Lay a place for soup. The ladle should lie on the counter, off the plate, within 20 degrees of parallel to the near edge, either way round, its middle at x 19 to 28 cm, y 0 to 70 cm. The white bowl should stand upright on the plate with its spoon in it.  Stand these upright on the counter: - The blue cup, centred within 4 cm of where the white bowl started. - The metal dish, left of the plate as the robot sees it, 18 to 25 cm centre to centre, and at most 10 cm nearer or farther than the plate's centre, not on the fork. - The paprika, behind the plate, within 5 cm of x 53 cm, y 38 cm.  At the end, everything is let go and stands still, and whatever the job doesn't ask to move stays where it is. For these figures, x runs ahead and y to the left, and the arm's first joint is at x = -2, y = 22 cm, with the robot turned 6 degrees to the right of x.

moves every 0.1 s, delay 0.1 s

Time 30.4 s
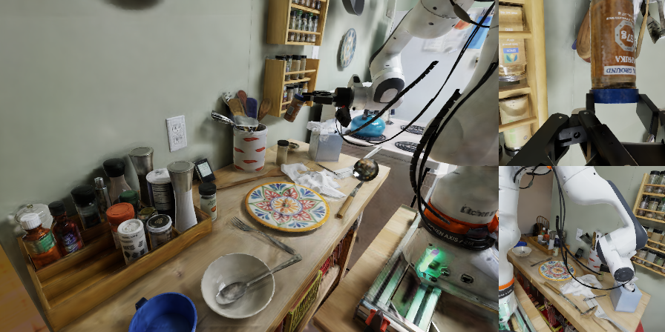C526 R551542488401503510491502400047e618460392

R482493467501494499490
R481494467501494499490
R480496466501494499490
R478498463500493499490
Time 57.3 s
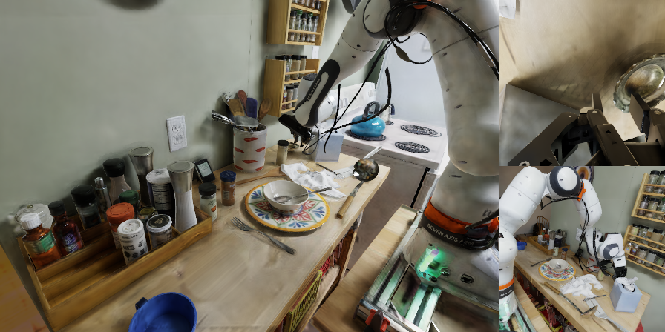C526 R562605522505592539435473572035e588478409

R488498509503503501500
R488497508503503501500
R488496508503503501500
R489496508503503501500
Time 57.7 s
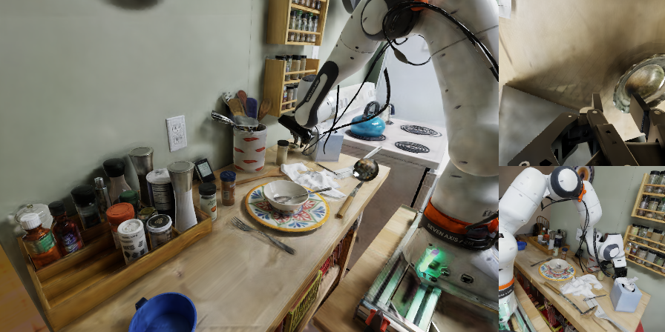C526 R562605523506592540436473572035e587479410

R490498506502502501500
R494499504
R498500503
hold
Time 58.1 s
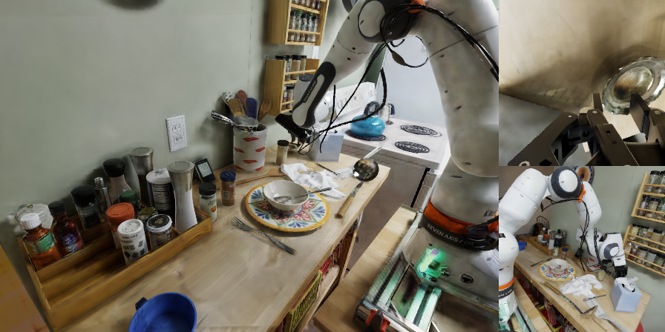C526 R559604524506591541437471572035e586480410

hold
hold
hold
hold
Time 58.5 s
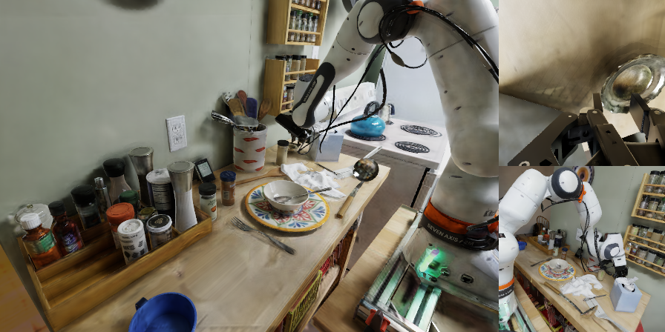C526 R559604525506591542438471573035e585481410

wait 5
R501507503
R503515508
R503520510
R502524513
R501523513
R499520513
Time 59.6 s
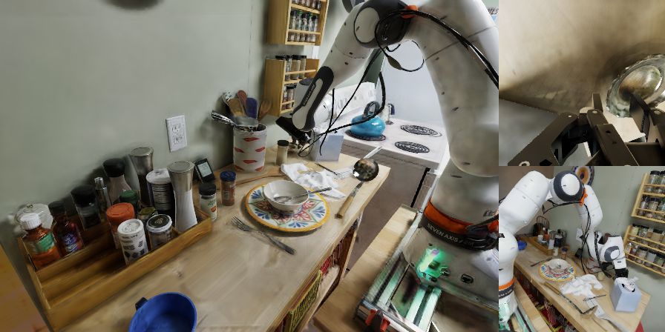C526 R561609526506591541439471573035e585483412

R498515511
R498511509
R498508507
R498506506
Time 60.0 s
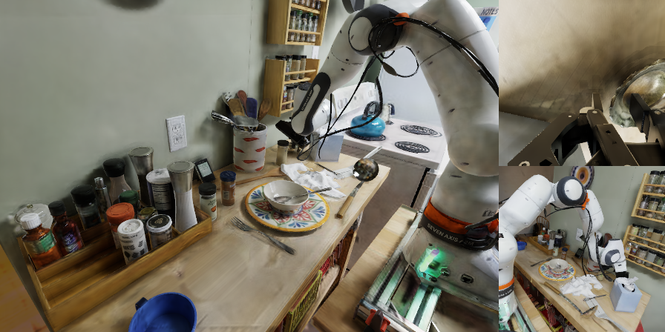C526 R561613528506591541439471574035e584486415

R498504505
R498503504
R498503504500498500465
R498503504500498500465
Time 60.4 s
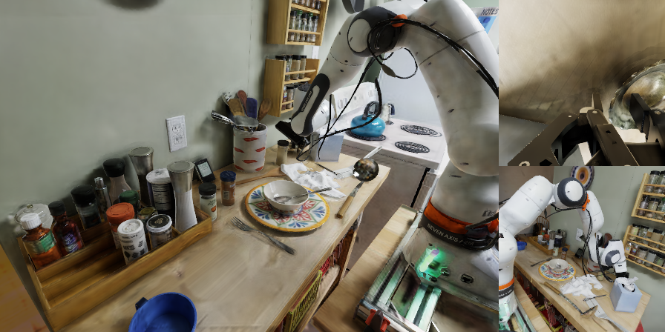C526 R561613529506591541439471574033e584487415

R499503503500498500468
R499502502500499500478
R501501497499499500482
R501498494499500500482
